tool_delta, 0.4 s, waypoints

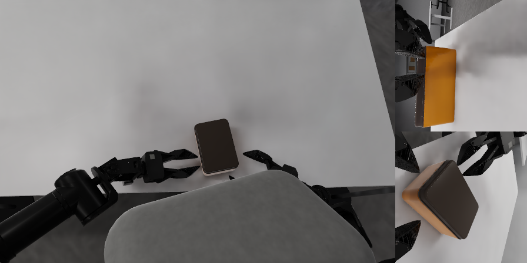R 122 834 147, -72 51 48, 56 0 83, 81. L -7 812 151, 89 43 18, -20 0 98, 25. Camera 885, 0 96 29, 100 0 0

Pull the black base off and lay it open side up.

R508498509501501500499 L499500502500500500499
